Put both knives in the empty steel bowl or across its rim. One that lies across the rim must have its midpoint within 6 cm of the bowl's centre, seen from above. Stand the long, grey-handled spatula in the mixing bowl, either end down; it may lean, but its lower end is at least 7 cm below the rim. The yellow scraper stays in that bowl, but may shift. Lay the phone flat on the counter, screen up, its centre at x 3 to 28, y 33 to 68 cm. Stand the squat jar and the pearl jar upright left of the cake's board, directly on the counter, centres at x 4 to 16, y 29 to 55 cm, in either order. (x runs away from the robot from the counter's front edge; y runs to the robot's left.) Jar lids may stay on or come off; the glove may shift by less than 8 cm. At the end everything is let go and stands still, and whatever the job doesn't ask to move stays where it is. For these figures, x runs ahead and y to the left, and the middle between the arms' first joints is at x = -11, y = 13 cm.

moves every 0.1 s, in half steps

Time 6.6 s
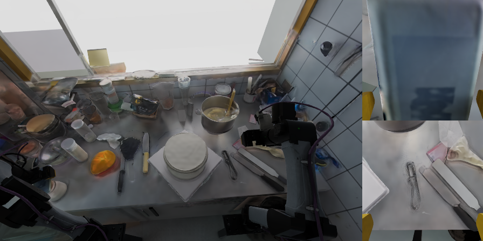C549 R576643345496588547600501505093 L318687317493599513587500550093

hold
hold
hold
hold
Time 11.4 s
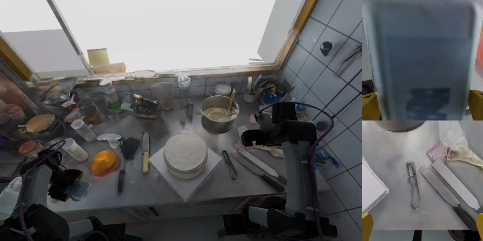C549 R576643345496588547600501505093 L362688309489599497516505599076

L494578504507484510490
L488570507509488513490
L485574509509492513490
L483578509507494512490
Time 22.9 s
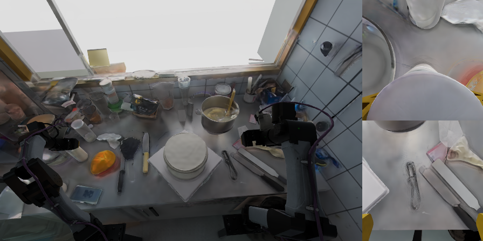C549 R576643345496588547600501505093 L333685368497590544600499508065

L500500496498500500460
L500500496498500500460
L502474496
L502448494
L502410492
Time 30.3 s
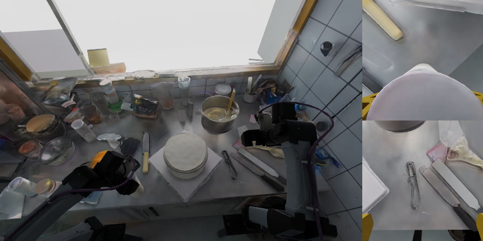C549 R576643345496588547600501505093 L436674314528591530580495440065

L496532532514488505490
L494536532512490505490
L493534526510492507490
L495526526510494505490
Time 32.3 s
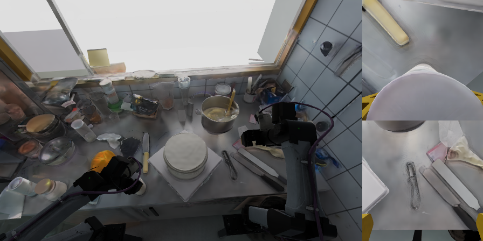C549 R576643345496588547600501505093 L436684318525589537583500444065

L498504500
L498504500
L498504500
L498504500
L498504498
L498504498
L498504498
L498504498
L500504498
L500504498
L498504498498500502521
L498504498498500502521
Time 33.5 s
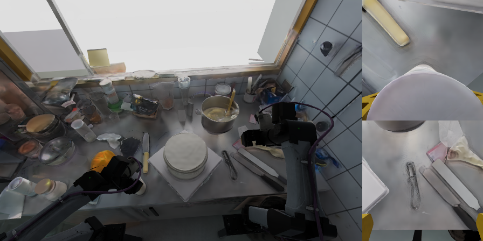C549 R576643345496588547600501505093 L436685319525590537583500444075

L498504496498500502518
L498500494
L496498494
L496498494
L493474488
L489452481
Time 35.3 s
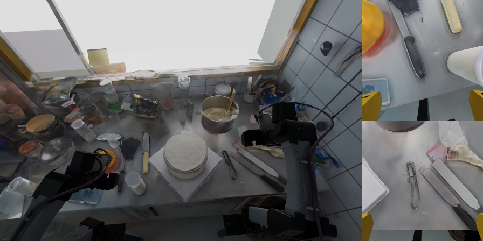C549 R576643345496588547600501505093 L409669316506590542599501483077

L469562516494470498494
L468572528498466498500
L476574541500468498492
L483574551504470498492
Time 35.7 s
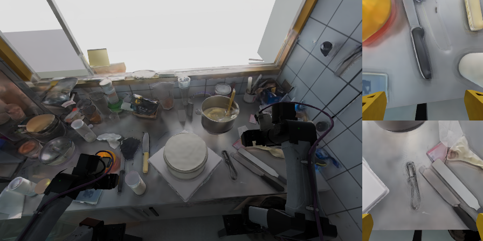C549 R576643345496588547600501505093 L405680318501592539600501495068

L485574559506470498495
L489552547506476496500
L491546546508478496490
L492538544510480497490
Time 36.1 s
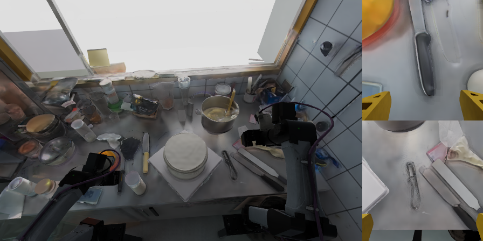C549 R576643345496588547600501505093 L404690324497592539600501504058

L492546540506480498495
L492548534502480498500
L492538530504482498500
L493524522504486498500
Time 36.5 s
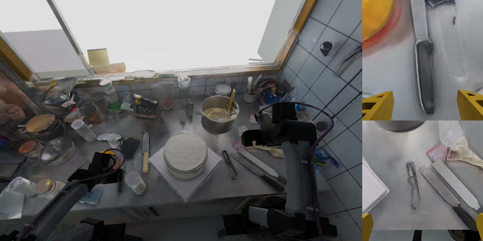C549 R576643345496588547600501505093 L404696329495592539600501509056

L493520518504488498500
L493520514502488500500
L493526512500488500500
L493528510498488500500
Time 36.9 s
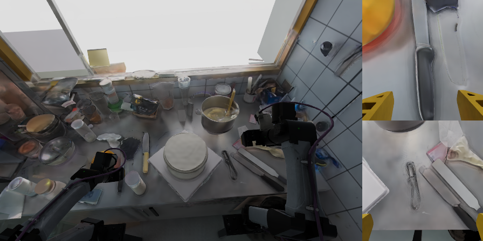C549 R576643345496588547600501505093 L404698331494591541599501512056

L494528508498488500500
L496526508498490500500
L496522506498490500500
L496516504498492500500
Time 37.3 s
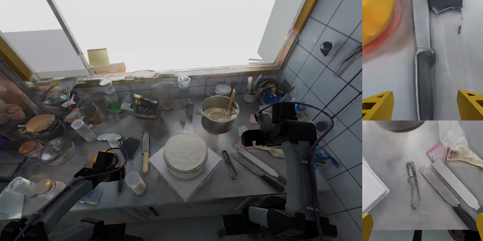C549 R576643345496588547600501505093 L403700332493591541599501514056

L496514500498492500500
L496512498498494500500
L496512496498494500500
L496512496498494500500
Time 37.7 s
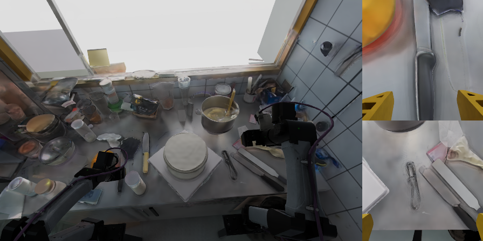C549 R576643345496588547600501505093 L403701333493591541599501515056

L496512496
L498508498
L498502500
hold
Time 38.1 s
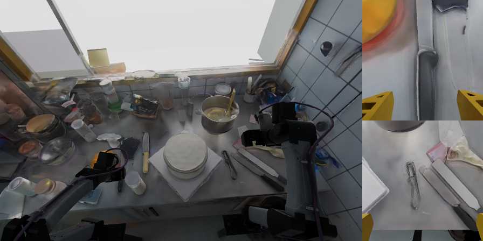C549 R576643345496588547600501505093 L403702332492591540599501517056

hold
L500518498
L500536498
L500550498
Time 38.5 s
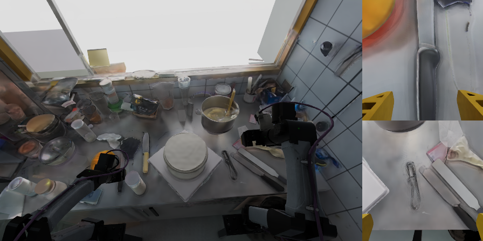C549 R576643345496588547600501505093 L403706331492592539599502517056

L502548504
L503536512
L503520516506500498500
L503516514506500498500
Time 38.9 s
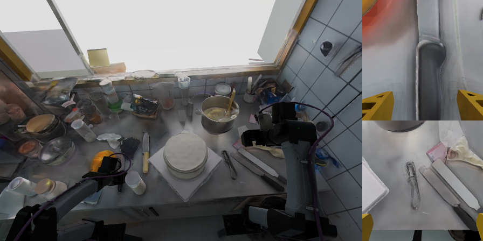C549 R576643345496588547600501505093 L403712331492592538598502517056

L503514512506500498500
L504518508
L502514506
L502512506
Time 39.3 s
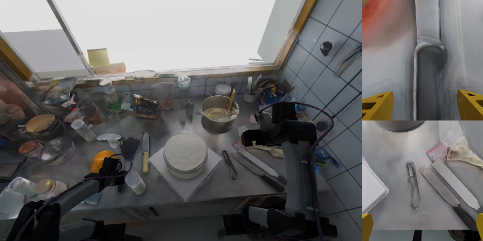C549 R576643345496588547600501505093 L403715332492592539598501518056

L502512506
L502516504
L502512504
L502504504
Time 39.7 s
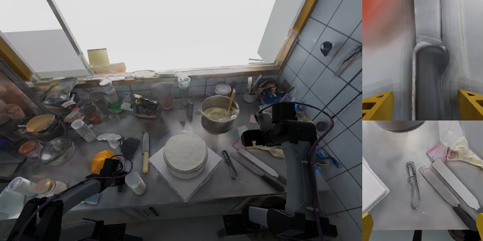C549 R576643345496588547600501505093 L403717332492592539598501518056

L502500504
hold
hold
hold
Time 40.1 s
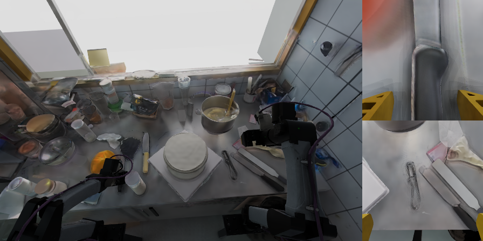C549 R576643345496588547600501505093 L403717333492591540598501518056

hold
hold
L502500500498502500460
L502500500498502500460
L502500500500502500462
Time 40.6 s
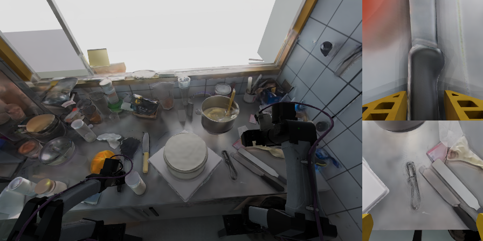C549 R576643345496588547600501505093 L403717333492591540598501518030

L502500500500502500470
L500500500500500500470
L500500500500500500470
L503486486
L505474474
L507456450
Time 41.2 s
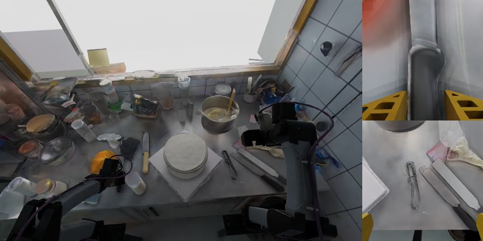C549 R576643345496588547600501505093 L403715331492591541598501517030

L510444434
L508430432
L502422436492496502490
L497428450490496503490
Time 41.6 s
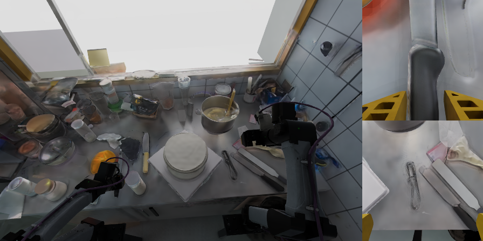C549 R576643345496588547600501505093 L405705324494590542599499516030

L496424472494496504490
L495448482496496502490
L495470484496496502490
L495482486
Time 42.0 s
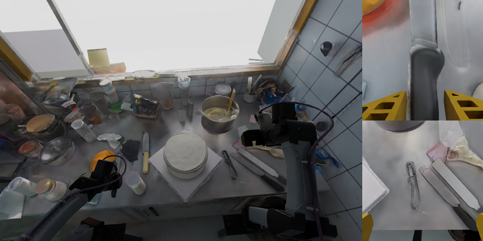C549 R576643345496588547600501505093 L405700322493592540599500517030

L496482492
L498480498
L500478500
L500478504
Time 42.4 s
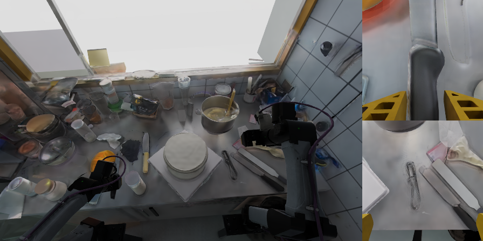C549 R576643345496588547600501505093 L405699321493592539598500517030

L500484504
L500494502
hold
hold
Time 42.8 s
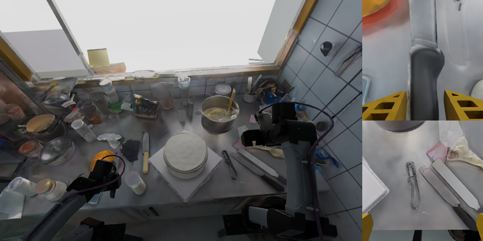C549 R576643345496588547600501505093 L405697321492591540598500518030

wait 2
L480490507
L457482514502502500490
L435470522504504500490
L430464526506510500490
L434464526506516498490
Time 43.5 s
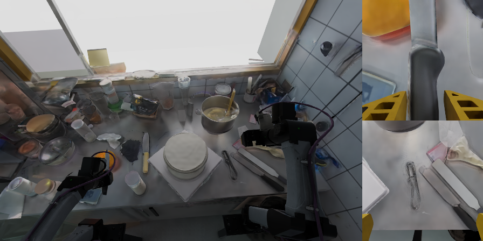C549 R576643345496588547600501505093 L393693324487590542597503525030

L438466527506520498490
L438470529504522496490
L440472531504524496490
L465482524502524494490
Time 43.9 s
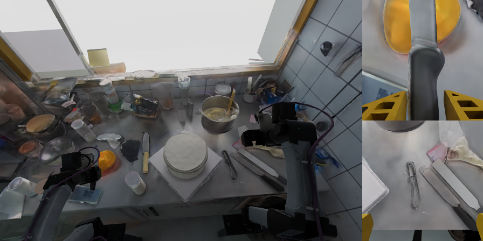C549 R576643345496588547600501505093 L379687327486589544597503524030

L466480526506524494490
L458480528506522494490
L440474533508518494490
L458480528508516494490
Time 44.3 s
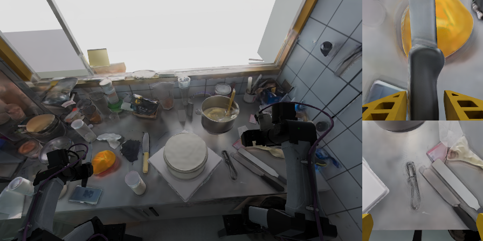C549 R576643345496588547600501505093 L370683330487588546598503522030

L460480530508518494490
L454478531510520495490
L434474536510516495490
L454480529510516495490
